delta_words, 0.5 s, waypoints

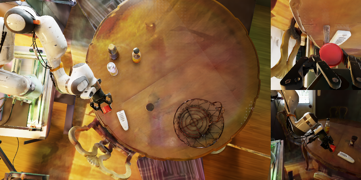R -180 1353 35, 35 65 -67, 88 0 47, 51. Camera 1444, 0 99 12, 100 0 0

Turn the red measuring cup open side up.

R left 18 down 34 away 56 tipaway 2 tipleft 1 close 40
